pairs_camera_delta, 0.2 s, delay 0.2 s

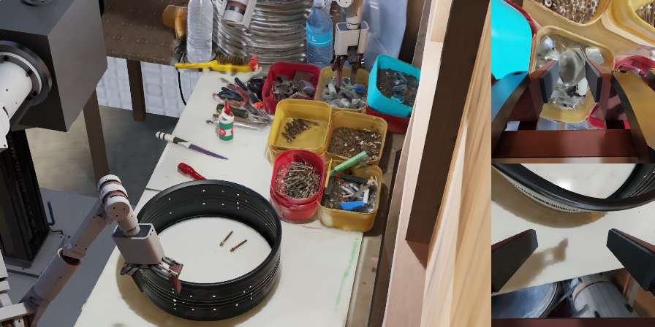R -186 280 1770, 26 74 62, 93 -2 -36, 78. L 292 -242 2335, -1 73 69, -99 10 -13, 33. Camera 1559, 0 -73 -68

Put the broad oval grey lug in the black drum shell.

R: position x=+0 y=+0 z=+0 rotation rx=+0.0 ry=+0.1 rz=+0.0 | L: position x=-46 y=+20 z=-103 rotation rx=-3.8 ry=+5.6 rz=+4.0 grip=-33
